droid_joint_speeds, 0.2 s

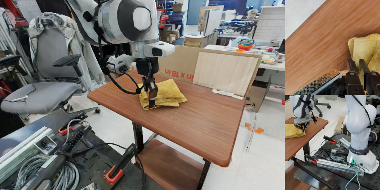R joints 0 24 -4 -129 -13 151 45, 525 -49 31, -5 -11 -99, 60 79 -12, 9. Camera 196 -318 332, 61 58 -54, 65 -75 -7

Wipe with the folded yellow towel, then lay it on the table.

[0.20, -0.01, 0.00, 0.00, 0.04, -0.08, 0.36, 1.00]
